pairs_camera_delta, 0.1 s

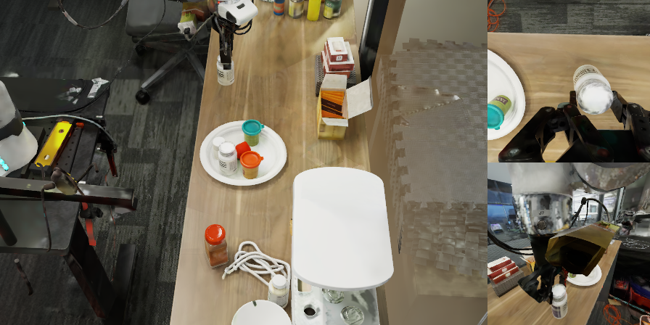R -43 -272 1544, 1 63 77, 6 -77 63, 40. Camera 1147, 0 -63 -77

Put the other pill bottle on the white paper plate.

position x=-4 y=+27 z=-40 rotation rx=-0.2 ry=-0.6 rz=-0.1 grip=-40
